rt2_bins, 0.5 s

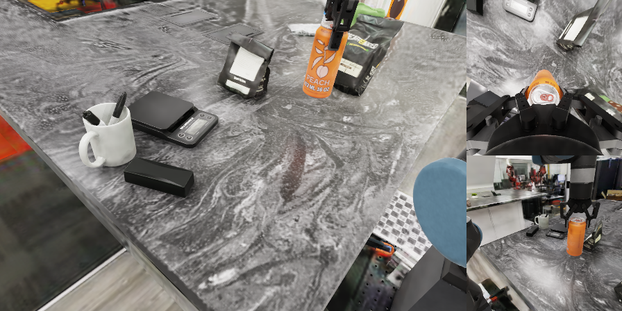R 416 -195 203, 0 0 -100, 55 -84 0, 63. Camera 207 454 416, 42 -64 -65, -80 -59 6

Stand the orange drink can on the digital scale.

0 126 141 139 128 128 128 186
